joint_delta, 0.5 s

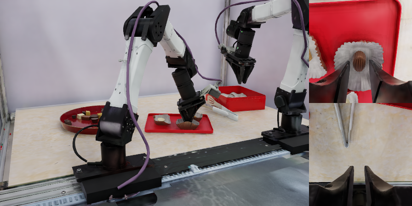R joints 1 80 70 -64 1 0, 262 -306 161, 26 1 -97, 0 -100 0, 17. L joints -54 120 87 -46 20 66, 228 -48 27, -19 -35 -92, -86 50 -1, 31. Camera -646 478 367, 89 -39 -26, -40 -92 0

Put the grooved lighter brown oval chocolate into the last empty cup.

R500500500500500500499 L501473547425499496495
